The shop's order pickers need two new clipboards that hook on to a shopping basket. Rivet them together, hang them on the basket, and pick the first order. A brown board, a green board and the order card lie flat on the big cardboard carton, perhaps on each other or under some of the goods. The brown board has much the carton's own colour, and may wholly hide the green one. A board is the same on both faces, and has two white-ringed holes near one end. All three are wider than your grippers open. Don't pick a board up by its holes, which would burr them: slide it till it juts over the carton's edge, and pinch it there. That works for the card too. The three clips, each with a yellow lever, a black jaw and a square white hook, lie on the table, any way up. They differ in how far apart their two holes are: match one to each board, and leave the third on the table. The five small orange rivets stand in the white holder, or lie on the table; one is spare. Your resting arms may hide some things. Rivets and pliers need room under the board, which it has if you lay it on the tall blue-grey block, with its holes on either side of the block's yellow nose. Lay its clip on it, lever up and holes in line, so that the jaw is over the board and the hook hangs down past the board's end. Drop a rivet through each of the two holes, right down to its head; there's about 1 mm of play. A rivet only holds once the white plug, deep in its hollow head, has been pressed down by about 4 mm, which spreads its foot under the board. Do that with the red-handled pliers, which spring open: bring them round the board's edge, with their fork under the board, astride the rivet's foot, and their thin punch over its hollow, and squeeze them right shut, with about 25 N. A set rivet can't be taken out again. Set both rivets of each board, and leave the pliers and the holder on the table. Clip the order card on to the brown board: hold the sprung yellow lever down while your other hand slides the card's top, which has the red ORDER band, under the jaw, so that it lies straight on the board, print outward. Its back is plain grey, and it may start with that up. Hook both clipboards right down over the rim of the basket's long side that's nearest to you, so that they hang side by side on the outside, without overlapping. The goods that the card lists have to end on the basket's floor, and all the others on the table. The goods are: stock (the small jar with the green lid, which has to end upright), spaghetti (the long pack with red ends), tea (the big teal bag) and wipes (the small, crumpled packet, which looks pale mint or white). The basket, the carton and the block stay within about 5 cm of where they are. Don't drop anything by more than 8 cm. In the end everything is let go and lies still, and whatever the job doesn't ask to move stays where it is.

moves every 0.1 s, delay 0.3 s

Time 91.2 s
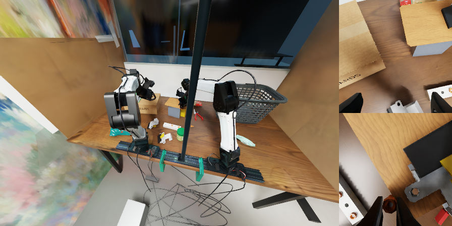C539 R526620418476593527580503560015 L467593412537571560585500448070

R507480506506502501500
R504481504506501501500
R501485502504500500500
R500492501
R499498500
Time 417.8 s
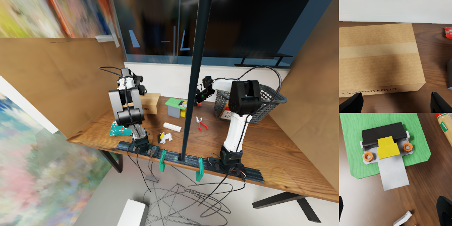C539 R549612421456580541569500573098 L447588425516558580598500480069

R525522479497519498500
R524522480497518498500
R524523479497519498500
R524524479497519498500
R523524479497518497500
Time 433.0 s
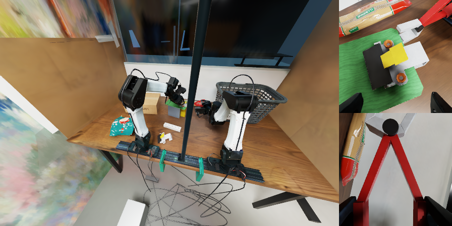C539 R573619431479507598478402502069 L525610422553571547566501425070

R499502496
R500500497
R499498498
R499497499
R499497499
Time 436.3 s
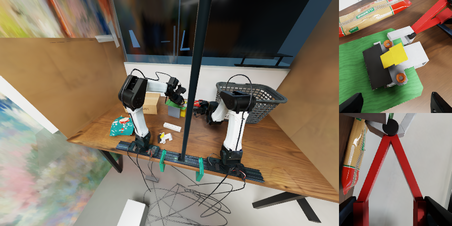C539 R567619431479507598480402503069 L525610422553571547566501425070

R501500500499501500489
R501500500499501500494
hold
hold
hold
R501498500501500500489
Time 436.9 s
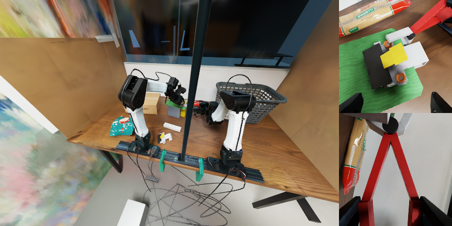C539 R568619431479508598480402504060 L525610422553571547566501425070

R501497500501500500489
R501498500501500499494
R500498500
R501498500
R500498500
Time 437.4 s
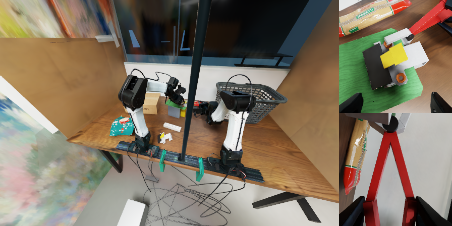C539 R567620431480508598480402504051 L525610422553571547566501425070

R500498500501500499489
R500498500501500499489
R500499499500500499494
hold
hold
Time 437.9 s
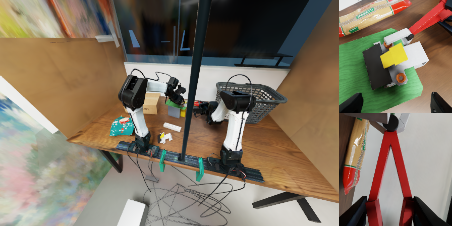C539 R568619431480508598480402504046 L525610422553571547566500425070

hold
R500501499499500500485
hold
R499501499500499501489
R499500499500499501493
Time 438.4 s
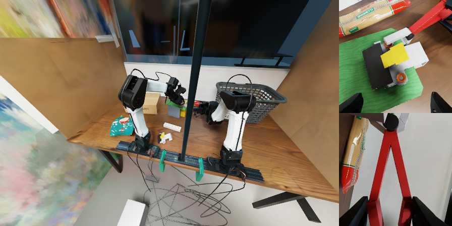C539 R568619431480508598479402503043 L525610422553571546566500425070

R499501499500499501493
R500500499500500501493
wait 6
R500501499500500501514
R500501500500500501509
hold
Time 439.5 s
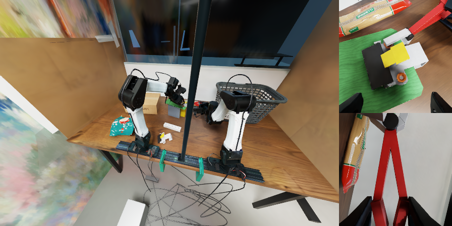C539 R568619431480508598479402504037 L525610422553571546566500425070

R500502500
R500502500
R500502500
R500502500
R500502500499500500511
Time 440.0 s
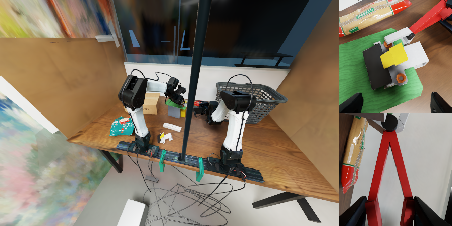C539 R568619431480507598480402503048 L525610422553571546566500425070

R500502500499500500511
hold
hold
hold
hold
R500501500500500499508
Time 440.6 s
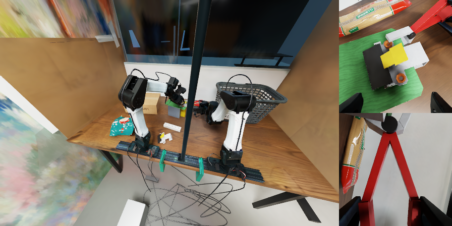C539 R568619431480507598480402503059 L525610422553571546566500425070

R500500500500500499508
hold
hold
hold
hold
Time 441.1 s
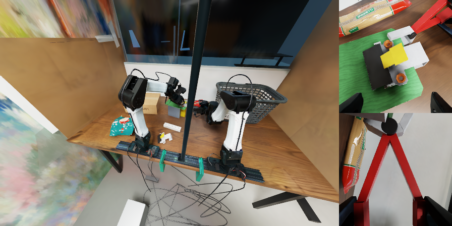C539 R568619431480508598480402504068 L525610422553571546566500425070

hold
hold
hold
hold
R500498500
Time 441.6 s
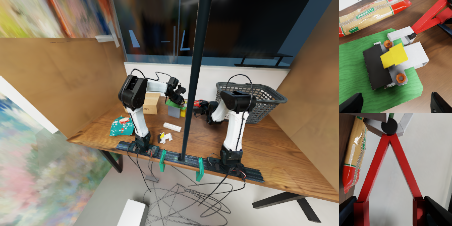C539 R568619431480508598479402504068 L525610422553571546566500425070

R500497500
R500496500
R500497500
R506497499
R513497498501501500500
R516498497
R519498496500502500500
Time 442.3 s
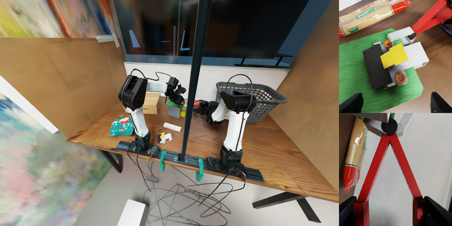C539 R568619431480509598479402504068 L525610422553571546566500425070

R513497496
R510496497
R510497497
R512498496
R511498496
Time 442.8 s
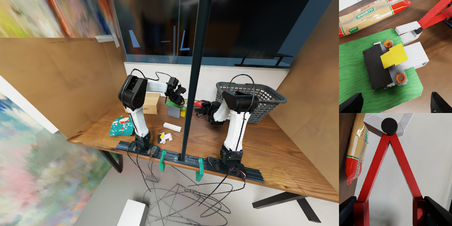C539 R572619430482509598479402505068 L525610422553571546566500425070

R508498497
R506497496501498500500
R505497495501497500500
R504497496501497500500
R502496497
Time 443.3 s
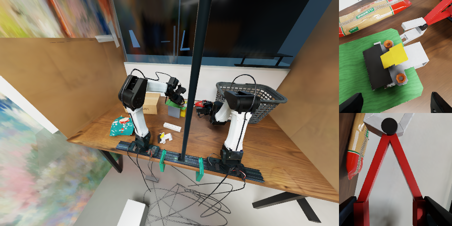C539 R576619430482509598479402505068 L525610422553571546566500425070

R501496498
R502496498
R503496498
R502496499
R501497499
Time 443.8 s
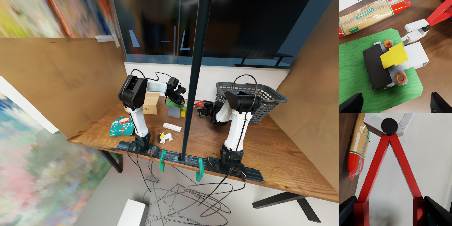C539 R576620429480509597479402505068 L525610422553571546566500425070

hold
hold
hold
hold
R515500500500502500500
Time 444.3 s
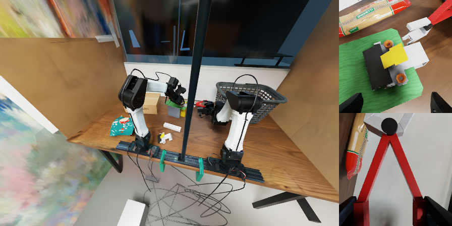C539 R577619429479508597479402504068 L525610422553571546566500425070

R529500500500504500500
R528502494499502500500
R515504489
R496505481498496500500
R486505478498495500500
R483502476499499500500
R482500477500503500500
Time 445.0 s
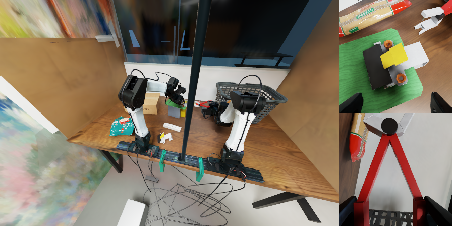C539 R586619426483509598480402506068 L525610422553571546566500425070

R482501478500506501500
R485501479500508501500
R488502479500510501500
R489501479500512502500
R490501479500512502500
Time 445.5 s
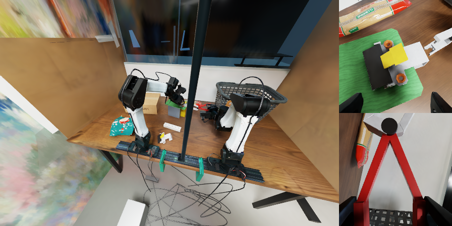C539 R579619415482509598479402505068 L525610422553571546566500425070

R492501479499513502500
R493501479500513502500
R493500479500513502500
R494503480499513502500
R495502482499512502500
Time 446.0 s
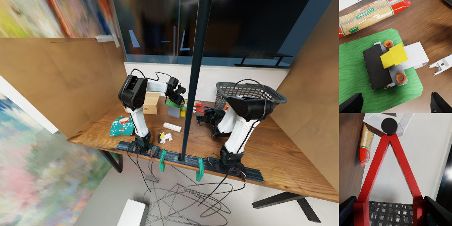C539 R572618405491507599479402505068 L525610422553571546566500425070

R497503486499511502500
R501505488499514502500
R502507489499516502500
R505506492499514502500
R505508495498513501500
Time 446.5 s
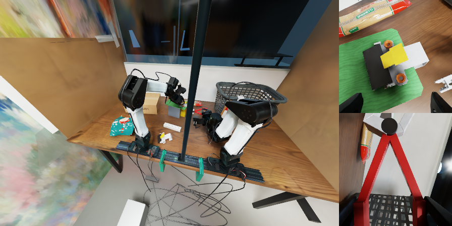C539 R566617398499506600480402506068 L525610422553571546566500425070

R502510497497511501500
R497511499497509501500
R498509501498507501500
R501506502499509501500
R503503502500511502500
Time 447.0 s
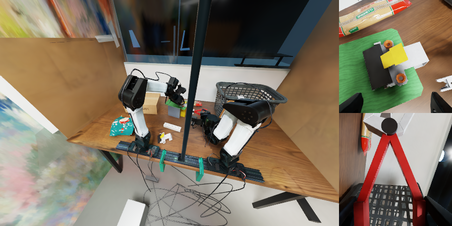C539 R566617395511505599482402507068 L525610422553571546566500425070

R502501503501510502500
R501501504501507502500
R500502504500505501500
R497501504500503502500
R496501504
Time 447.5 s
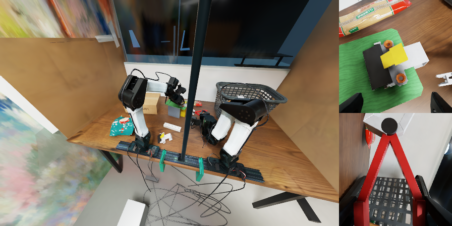C539 R567619394519507598482402510068 L525610422553571546566500425070

R495501504
R497501503
R499503502
R499502501
hold
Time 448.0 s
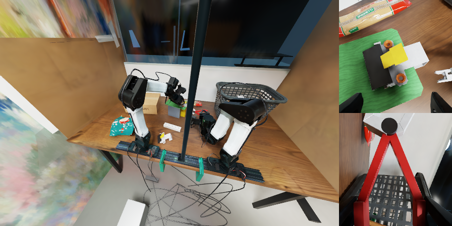C539 R567619395522506597484402510068 L525610422553571546566500425070

hold
hold
hold
R494502505
R488504510501498500500
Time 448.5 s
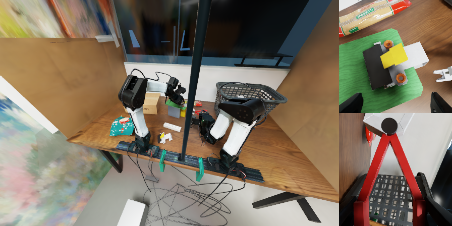C539 R566619395523507597484402511068 L525610422553571546566500425070

R487503512
R488500511
R489496510
R491497509
R495499506
R496499505501501500500
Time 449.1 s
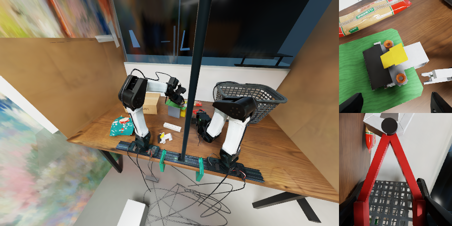C539 R562620399521506598484402510068 L525610422553571546566500425070

R495499505
R494498505
R496497504
R498500503499500499500
R498503503498501498500
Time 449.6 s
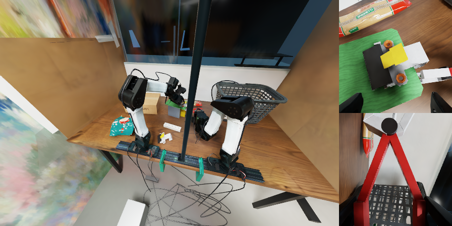C539 R559620402521505598485402509068 L525610422553571546566500425070

R499501502
R499499502
hold
hold
hold
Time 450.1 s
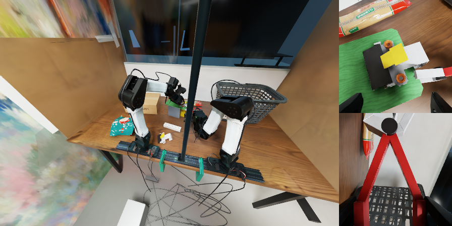C539 R558620403522507597484402510068 L525610422553571546566500425070

hold
R498499502
R495499504500499500500
R493498505
R493498505
R494499503501499501500
R496501503500500500500
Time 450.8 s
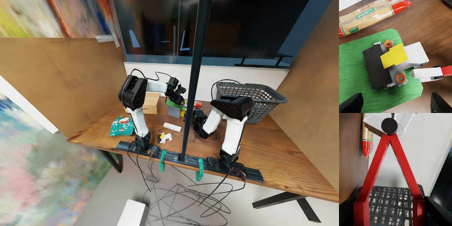C539 R557619404522506597484402510068 L525610422553571546566500425070

R497503502
R499501502
hold
hold
hold
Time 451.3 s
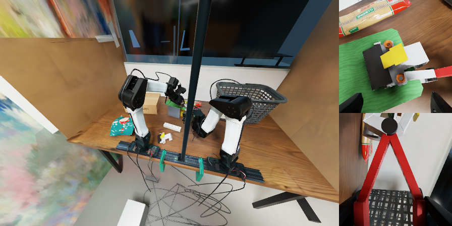C539 R555620406522507597484402510068 L525610422553571546566500425070

R500500500500501500490
R500500500500501500490
R500500500500500500494
hold
hold
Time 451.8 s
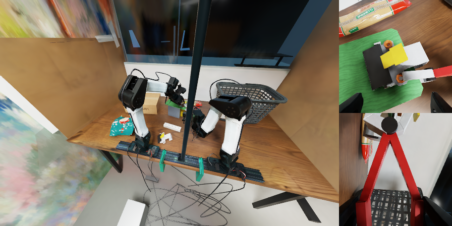C539 R555619406522506597484402510062 L525610422553571546566500425070

hold
R500501500499500500489
R500501500499500500489
R500500500500500500494
hold
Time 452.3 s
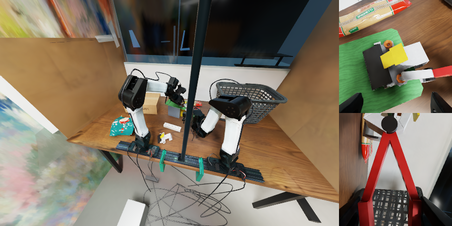C539 R555619406522506597484402510058 L525610422553571546566500425070

hold
hold
R500500499500500500489
R500500499500500500489
R500500499500500500493
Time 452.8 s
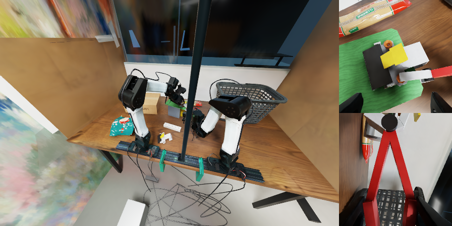C539 R555620406522507597484402511052 L525610422553571546566500425070

R500500500499500499495
R500500500499500499495
R500500500500500500495
R500500500500500500484
hold
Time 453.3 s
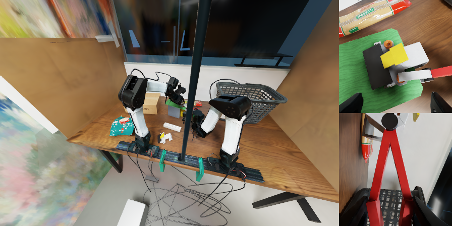C539 R555619406522507597484402510045 L525610422553571546566500425070

R499501500500499500490
R499500500500499500493
R499501500500499500493
R499501500500499500493
R500501500
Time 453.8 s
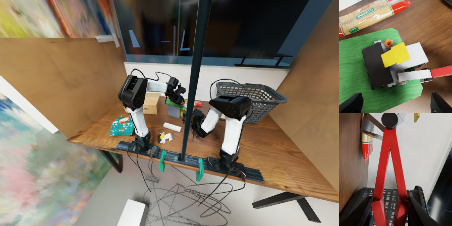C539 R555619406523507597484402510037 L525610422553571546566500425070

R500500500
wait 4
R500501499500500500514
R500501500500500500509
hold
hold
hold
R502501499
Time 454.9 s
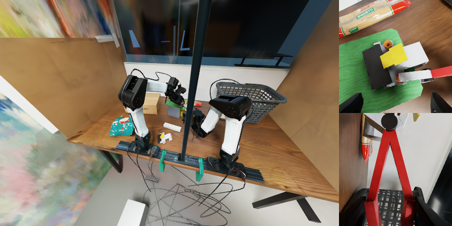C539 R555619406522507597484402510048 L525610422553571546566500425070

hold
R501501499500500500511
R501501499500500500511
R501501499499500500505
hold
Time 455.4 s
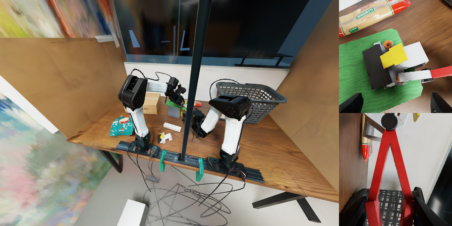C539 R555619406522506597484402510050 L525610422553571546566500425070

hold
hold
R500500500500500500508
R500499500500500499508
hold
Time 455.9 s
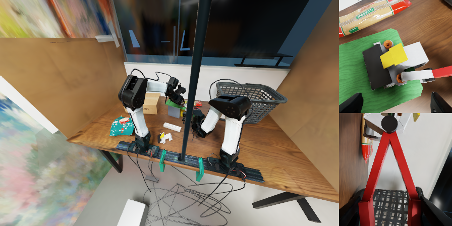C539 R555620406522507597484402510059 L525610422553571546566500425070

hold
hold
hold
hold
hold
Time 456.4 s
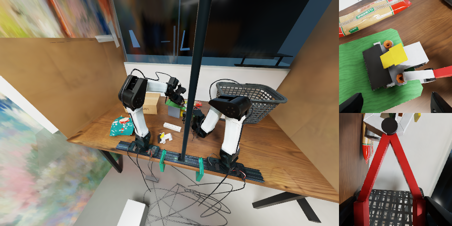C539 R555620406522507597484402510068 L525610422553571546566500425070

hold
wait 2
R500498500
R500498500
R501498500
R504499497
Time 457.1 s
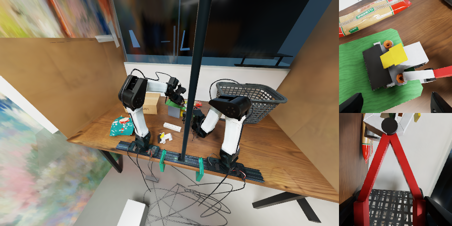C539 R555620406522507597483402511068 L525610422553571546566500425070

R508500494499501501500
R510501492
R511500492
R512500492
R512499493
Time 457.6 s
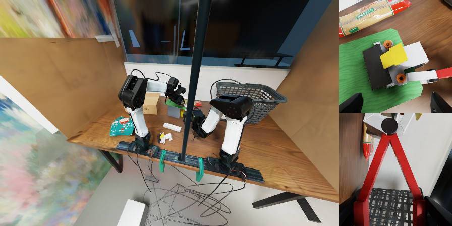C539 R556620404522508597482402512068 L525610422553571546566500425070

R509497496
R507497497
R506497496
R507498496
R507498496
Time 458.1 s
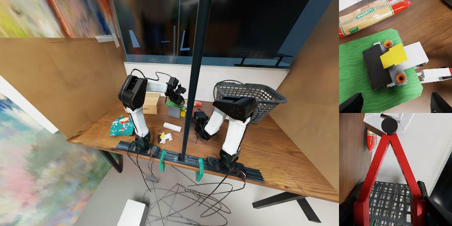C539 R560621401524509597482403513068 L525610422553571546566500425070

R506497497
R504495497502498502500
R502495499503499502500
R501497500
hold
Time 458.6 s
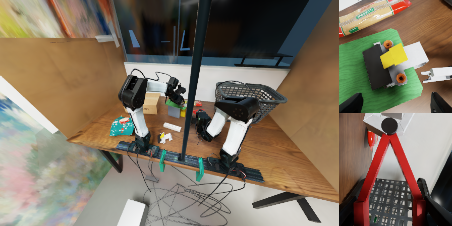C539 R563620399523509597482402513068 L525610422553571546566500425070

hold
R500502501
hold
R500502501
R501503501
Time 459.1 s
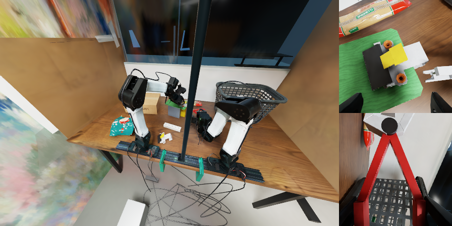C539 R563619398523506597483402510068 L525610422553571546566500425070

R501502500
hold
hold
hold
hold
